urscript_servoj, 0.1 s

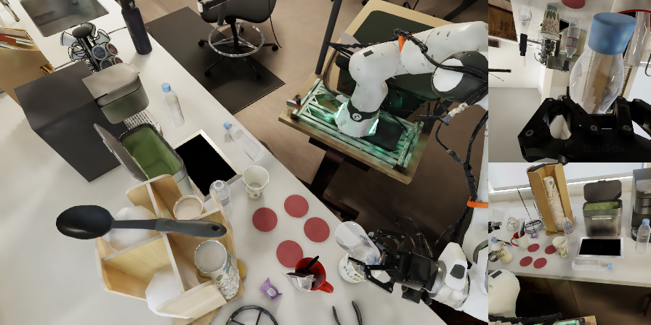R joints 53 45 -18 -83 -56 76 120, 589 160 255, 14 -98 -12, 97 16 -16, 60. Camera 878 29 923, -43 -29 -85, -56 83 0
servoj([0.9177, 0.7902, -0.3087, -1.4490, -0.9705, 1.3200, 2.0973])
rq_move(82)

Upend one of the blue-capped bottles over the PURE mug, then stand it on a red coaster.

servoj([0.8957, 0.7539, -0.3035, -1.4622, -0.9351, 1.3542, 2.1080])
rq_move(196)
